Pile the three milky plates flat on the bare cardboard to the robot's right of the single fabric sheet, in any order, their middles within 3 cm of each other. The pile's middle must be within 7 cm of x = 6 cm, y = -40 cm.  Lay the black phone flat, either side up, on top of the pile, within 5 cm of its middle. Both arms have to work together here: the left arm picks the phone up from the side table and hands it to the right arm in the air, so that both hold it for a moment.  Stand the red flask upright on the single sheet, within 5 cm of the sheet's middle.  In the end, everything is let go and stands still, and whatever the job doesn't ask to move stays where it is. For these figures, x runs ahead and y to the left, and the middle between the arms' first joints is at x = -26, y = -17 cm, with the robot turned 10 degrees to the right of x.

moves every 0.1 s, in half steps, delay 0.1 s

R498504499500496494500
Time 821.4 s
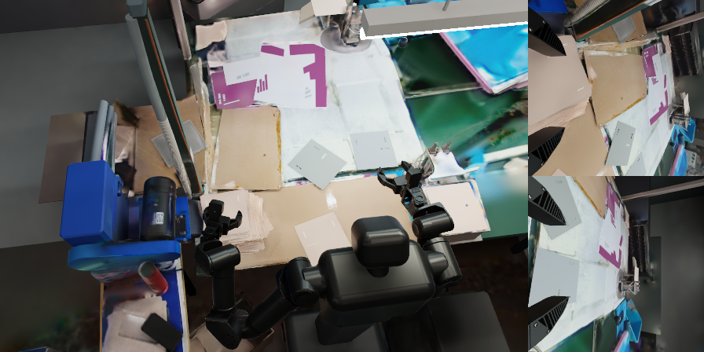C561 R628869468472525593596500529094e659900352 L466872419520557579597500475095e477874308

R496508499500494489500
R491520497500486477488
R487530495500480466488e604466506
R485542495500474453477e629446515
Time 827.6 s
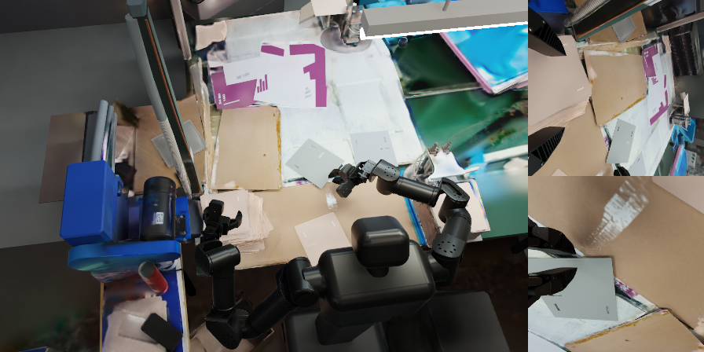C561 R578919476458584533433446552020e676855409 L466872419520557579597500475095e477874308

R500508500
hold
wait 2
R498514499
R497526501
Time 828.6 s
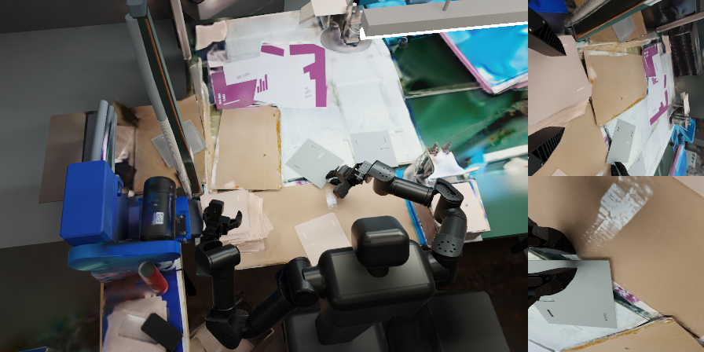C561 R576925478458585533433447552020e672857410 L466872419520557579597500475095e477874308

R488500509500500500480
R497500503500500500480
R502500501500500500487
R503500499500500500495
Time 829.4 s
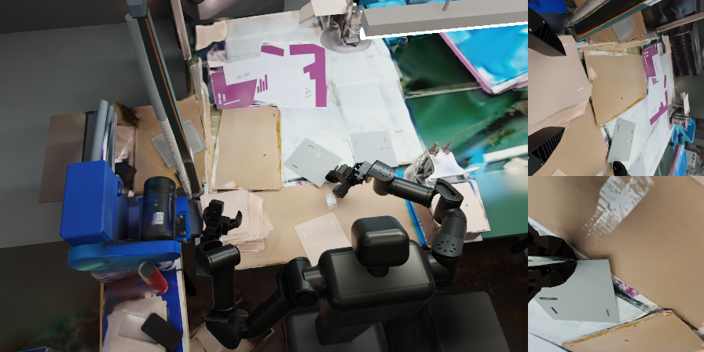C561 R575922479453580537437440549002e674858409 L466872419520557579597500475095e477874308

R511464487518500521500
R508474490512498515500
R504486495505500508500
R500500500500500500500
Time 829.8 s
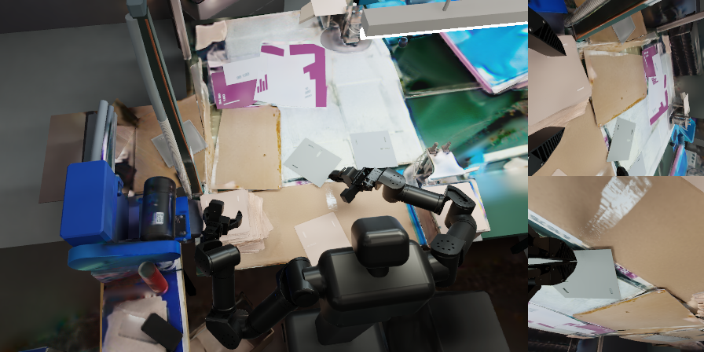C561 R577916477443569545446427542000e682859404 L466872419520557579597500475095e477874308

R500500500
hold
R504498501
hold
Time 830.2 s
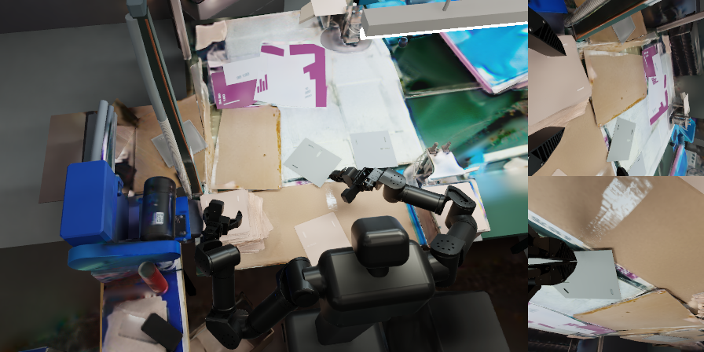C561 R577916477443569545445428542000e683858403 L466872419520557579597500475095e477874308

hold
R503496499497500497514
R505492498494500494507
R507484498488498485513
R510480495483494477508
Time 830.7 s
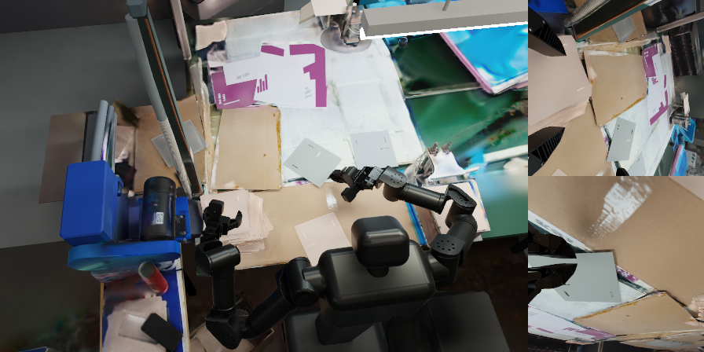C561 R578915476446574542442432545007e682857404 L466872419520557579597500475095e477874308

R501500504485494477512
R494530511489498483509
R492542505493500491506
R494534506
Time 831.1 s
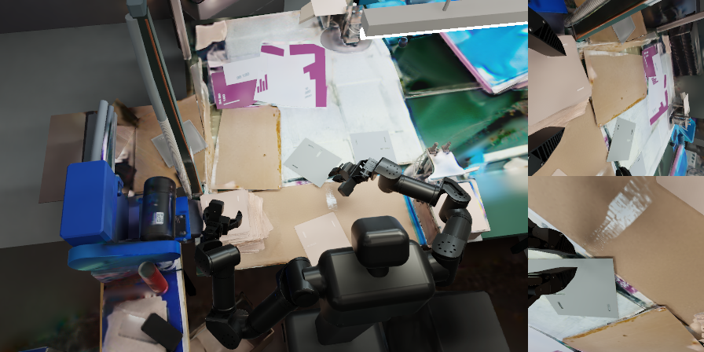C561 R578917477456584532432445549019e677855409 L466872419520557579597500475095e477874308

R496518505
R498510499
hold
hold
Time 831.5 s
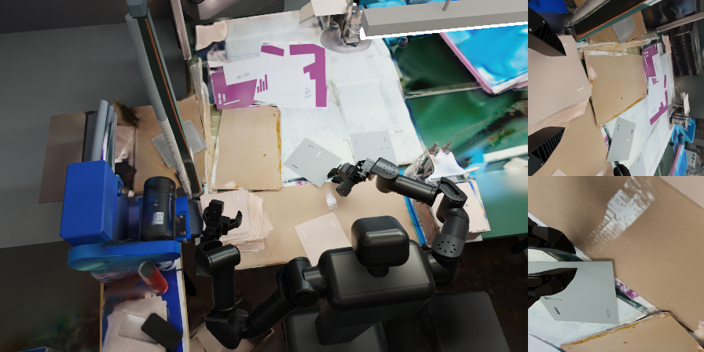C561 R577920478457584532432446550020e674856410 L466872419520557579597500475095e477874308

hold
R497510501
R495518502
R492526504
R492528505499498497500
R488518509
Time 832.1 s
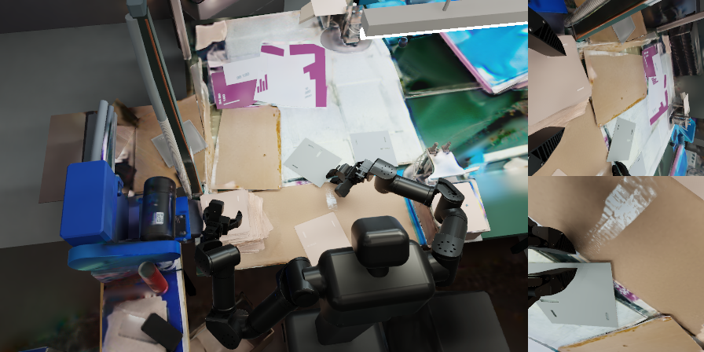C561 R576924478457584532432446550020e672857410 L466872419520557579597500475095e477874308

R484506514
R484504514
R488502510
R494502506500500500480
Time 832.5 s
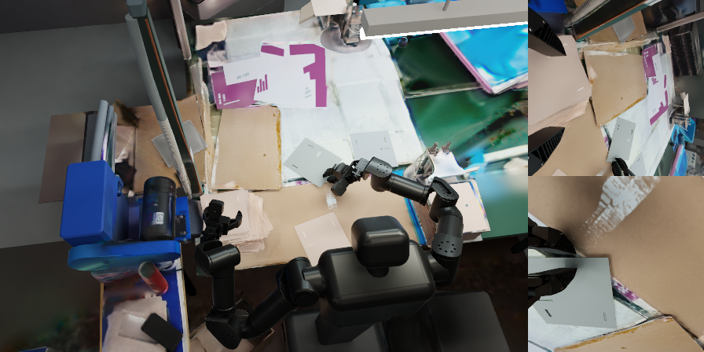C561 R573925481457585531431447549020e668857412 L466872419520557579597500475095e477874308

R497500501500500500480
R500500500500500500487
R503502499500500500489
R503492497504500506489
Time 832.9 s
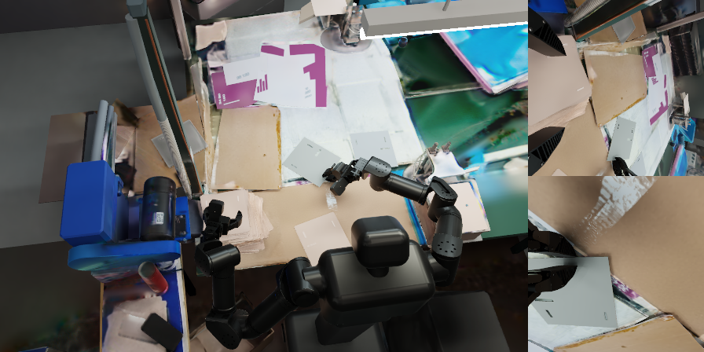C561 R572925481457584532431446549013e668857412 L466872419520557579597500475095e477874308

R506484496507500511489
R511468493514500520490
R514454490520500528492
R515462488515500523495
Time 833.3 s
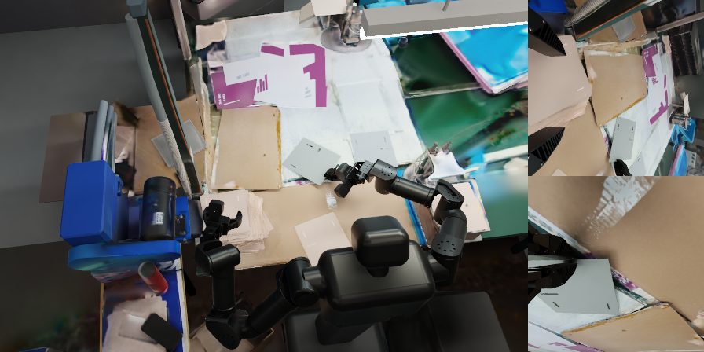C561 R574920480448576538438435544006e674858409 L466872419520557579597500475095e477874308

R509472493511500517500
R501482498507500509500
R503494499
R498496499
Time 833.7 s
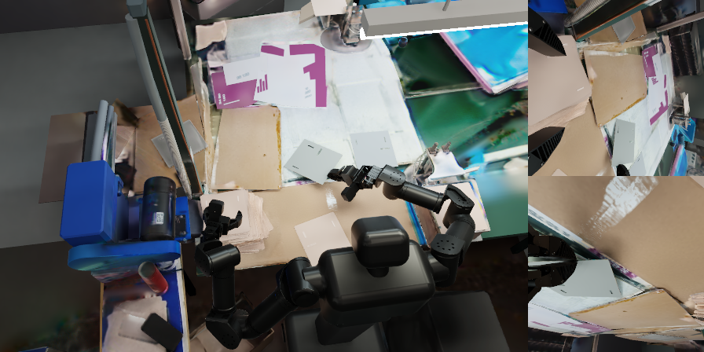C561 R575916479441568543444427540003e681859404 L466872419520557579597500475095e477874308

R501496503
R501496504
R501496503
R501496503
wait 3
R499506502497500497498
R497514501493502491498
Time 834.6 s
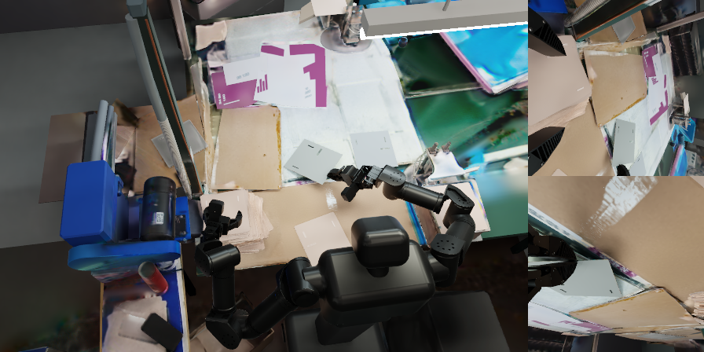C561 R575916479441568543444427540003e681859404 L466872419520557579597500475095e477874308

R496522501488500485498
R496530501487500483498
R497530501487500483498
R496530501485500482498
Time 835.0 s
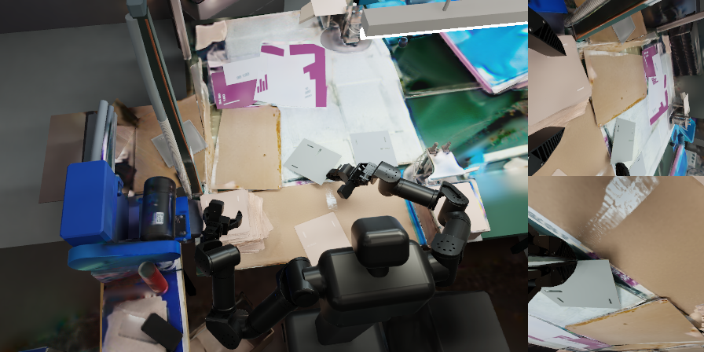C561 R575920480449577538438436545003e676858408 L466872419520557579597500475095e477874308

R497526501489500483498
R497520501491500488500
R501512498494500494520
R503504497499500497520
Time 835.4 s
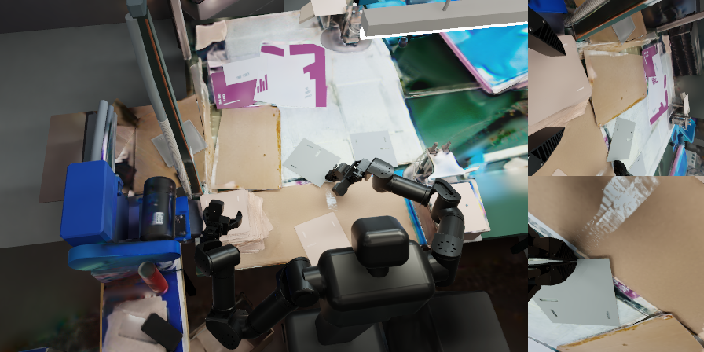C561 R574924480456584532432446550001e670858411 L466872419520557579597500475095e477874308

R509500493501498498518
R515498488498498499507
R516496485
R514492484
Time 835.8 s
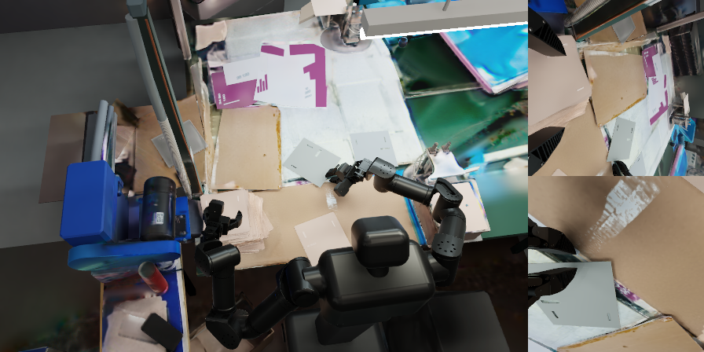C561 R576923479457585531431447549020e672857410 L466872419520557579597500475095e477874308

R509496488
R504502495
R501504496
R501504496
